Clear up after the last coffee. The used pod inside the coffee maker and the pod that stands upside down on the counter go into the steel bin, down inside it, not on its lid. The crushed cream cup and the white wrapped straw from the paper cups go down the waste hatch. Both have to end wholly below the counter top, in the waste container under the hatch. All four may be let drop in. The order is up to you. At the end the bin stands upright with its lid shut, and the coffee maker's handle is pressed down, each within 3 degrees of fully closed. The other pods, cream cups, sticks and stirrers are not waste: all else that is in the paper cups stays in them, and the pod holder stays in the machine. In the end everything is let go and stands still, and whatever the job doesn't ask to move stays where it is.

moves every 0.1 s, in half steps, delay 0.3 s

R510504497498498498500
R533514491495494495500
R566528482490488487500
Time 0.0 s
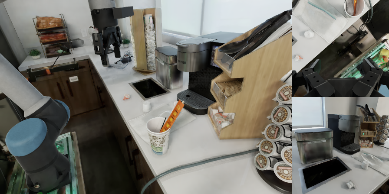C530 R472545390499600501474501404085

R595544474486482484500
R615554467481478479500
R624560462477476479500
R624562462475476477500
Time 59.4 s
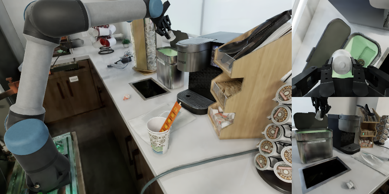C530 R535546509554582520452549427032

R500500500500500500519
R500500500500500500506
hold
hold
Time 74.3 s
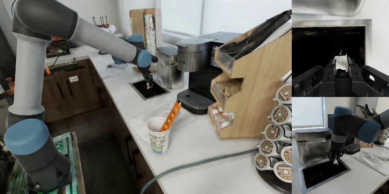C530 R499614486519598509542500409020

R500504498
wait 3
R500498500498500500540
R500494500500500500540
R500494500500500500540
R500496500500500500540
R500496502500500500540
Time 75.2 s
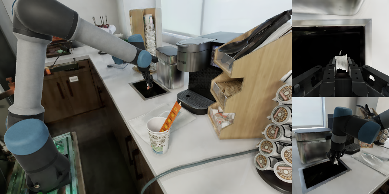C530 R499614486519598508542500409028

R500496502500500500532
R500496502502500500520
R500496502500500500508
R500496502
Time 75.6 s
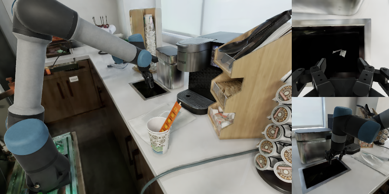C530 R499614485519598508542500409077

hold
hold
hold
R477462491
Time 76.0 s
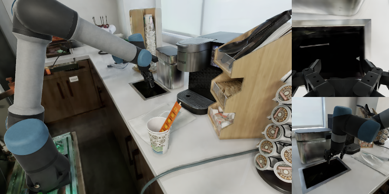C530 R499614486519598508542500409085

R422384467
R370320438
R374336435
R430414462
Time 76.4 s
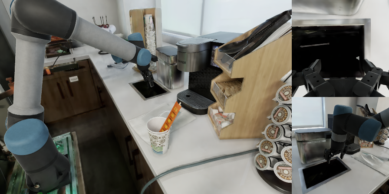C530 R491602482518598508542500409085

R480478489
hold
hold
hold
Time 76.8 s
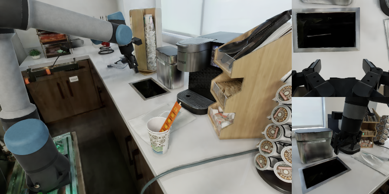C530 R479586476519598509542500409085

hold
hold
hold
hold
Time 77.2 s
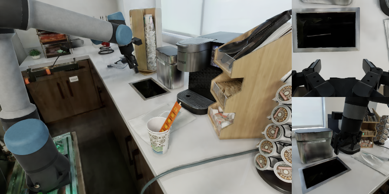C530 R479586476519598508542500409085

hold
hold
hold
hold
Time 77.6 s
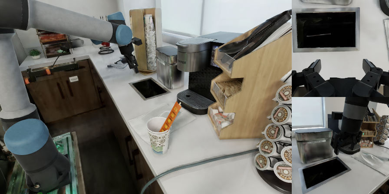C530 R479586476519598508542500409085

hold
hold
hold
hold
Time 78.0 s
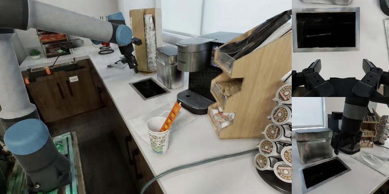C530 R479586476519598508542500409085

done
